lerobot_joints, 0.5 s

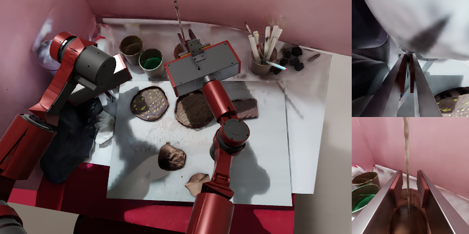R joints 123 -124 -44 -57 49 37 -108, 690 -97 116, 89 41 -19, 41 -91 0, 22. L joints -123 -126 101 -55 28 94 -57, 573 120 19, 10 6 -99, 50 -87 0, 6. Camera 283 -163 731, 30 12 -95, 7 -99 -10
{"right_j1.pos": 122.6, "right_j2.pos": -123.7, "right_j3.pos": -44.2, "right_j4.pos": -57.4, "right_j5.pos": 48.7, "right_j6.pos": 36.6, "right_j7.pos": -108.4, "right_grip.pos": 24, "left_j1.pos": -122.6, "left_j2.pos": -126.1, "left_j3.pos": 101.5, "left_j4.pos": -55.2, "left_j5.pos": 28.1, "left_j6.pos": 93.8, "left_j7.pos": -57.5, "left_grip.pos": 6}

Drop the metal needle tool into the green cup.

{"right_j1.pos": 118.8, "right_j2.pos": -129.1, "right_j3.pos": -45.3, "right_j4.pos": -75.6, "right_j5.pos": 37.1, "right_j6.pos": 46.2, "right_j7.pos": -96.1, "right_grip.pos": 24, "left_j1.pos": -123.5, "left_j2.pos": -130.3, "left_j3.pos": 103.0, "left_j4.pos": -66.5, "left_j5.pos": 30.9, "left_j6.pos": 107.4, "left_j7.pos": -54.5, "left_grip.pos": 0}
